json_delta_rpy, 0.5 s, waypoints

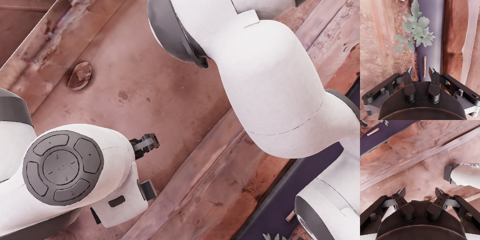R 161 -86 313, -1 1 -100, -49 -87 0, 85. L 592 28 103, 2 -2 -100, -99 12 -2, 47. Camera 244 -14 961, -6 7 -100, 81 58 -1

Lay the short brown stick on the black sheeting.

{"left": {"position": {"x": -21.4, "y": 11.7, "z": 20.0}, "rotation": {"roll": 1.3, "pitch": 1.5, "yaw": 0.4}}}
